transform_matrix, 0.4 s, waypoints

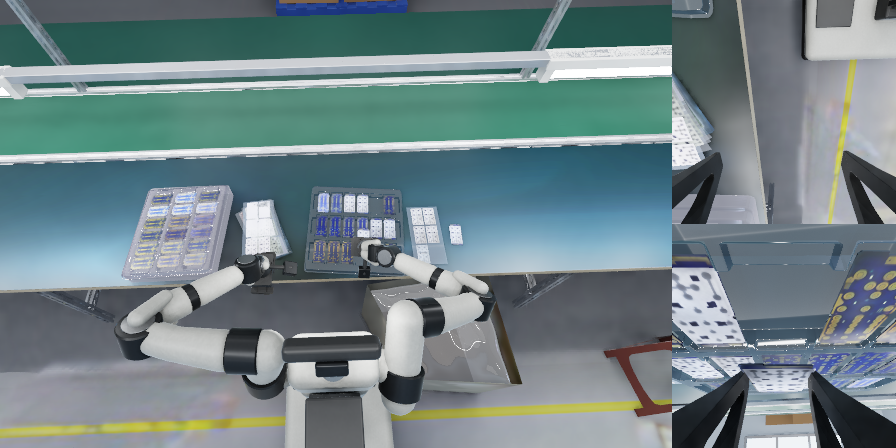R 464 -120 57, 56 -2 -83, 8 100 3, 43. L 300 215 153, -1 -2 -100, -100 1 1, 89. Camera -114 -9 1264, 48 -1 -87, -3 -100 -1
right matrix: -0.825 0.076 0.559 0.464 0.080 0.997 -0.017 -0.120 -0.559 0.031 -0.829 0.057; gripper: 0.043
left matrix: -0.015 -1.000 -0.006 0.300 -1.000 0.015 -0.016 0.215 0.016 0.006 -1.000 0.153; gripper: 0.089

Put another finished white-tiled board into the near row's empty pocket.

right matrix: -0.823 0.085 0.561 0.435 0.079 0.996 -0.035 -0.117 -0.562 0.015 -0.827 0.053; gripper: 0.039
